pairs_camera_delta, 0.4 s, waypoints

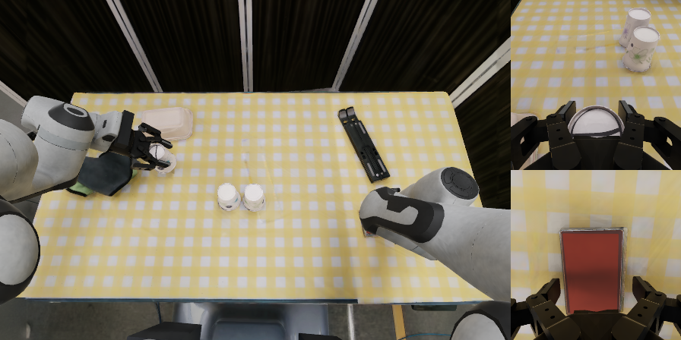R 382 147 831, 1 38 93, 7 92 -38, 85. L -263 -46 835, 73 26 63, -2 93 -37, 51. Camera 867, -1 -37 -93

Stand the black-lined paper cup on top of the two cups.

R: position x=+4 y=-2 z=+9 rotation rx=+0.0 ry=+0.1 rz=+0.3 grip=+1 | L: position x=+5 y=+9 z=-19 rotation rx=-0.8 ry=-1.2 rz=+1.0 grip=-1
